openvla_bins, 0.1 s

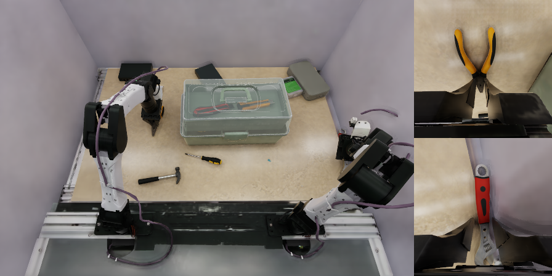R 577 61 926, 28 -17 95, 96 11 -26, 45. L -235 -68 998, 0 30 95, 100 6 -2, 23. Camera 864, 0 -48 -88

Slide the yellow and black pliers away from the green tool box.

128 128 128 128 128 128 127 128 128 128 128 128 129 0
